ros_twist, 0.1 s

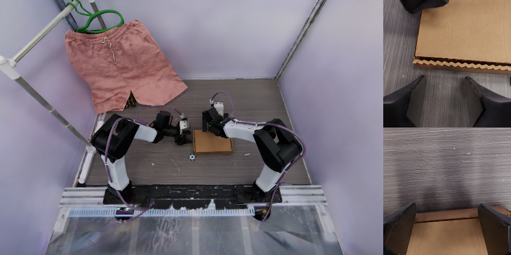R 354 -127 38, 68 -7 -73, -5 -100 5, 77. L 300 10 23, 8 -91 -42, -100 -10 1, 50. Camera -116 -7 855, 49 1 -87, -1 -100 -1

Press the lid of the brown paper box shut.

right_twist: {linear: {x: 0.000, y: 0.000, z: 0.000}, angular: {x: 0.02, y: 0.02, z: 0.01}}
right_gripper: {position: 0.078}
left_twist: {linear: {x: 0.000, y: 0.000, z: 0.000}, angular: {x: 0.00, y: 0.00, z: 0.00}}
left_gripper: {position: 0.050}
